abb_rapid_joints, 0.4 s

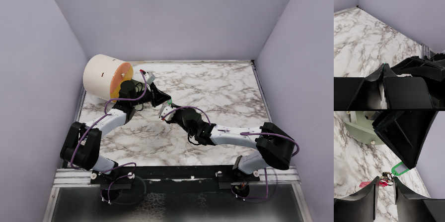R joints 58 84 41 30 18 -39, 285 17 189, 75 62 -23, 59 -47 66, 29. L joints -23 85 44 37 47 -20, 317 34 240, 35 -94 -3, -86 -33 39, 2. Camera -173 44 954, 50 -1 -87, -2 -100 0
T_ROB_R: MoveAbsJ [57.9,83.6,40.9,29.6,17.7,-38.8], vmax, fine, tool0;
T_ROB_R: g_MoveTo 29.4;
T_ROB_L: MoveAbsJ [-23.3,84.6,44.5,37.3,47.1,-20.4], vmax, fine, tool0;
T_ROB_L: g_MoveTo 2.4;

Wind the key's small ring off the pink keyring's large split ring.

T_ROB_R: MoveAbsJ [56.3,83.9,40.2,32.4,15.4,-37.5], vmax, fine, tool0;
T_ROB_R: g_MoveTo 19.1;
T_ROB_L: MoveAbsJ [-25.4,81.4,43.3,37.0,47.7,-9.7], vmax, fine, tool0;
T_ROB_L: g_MoveTo 0.0;
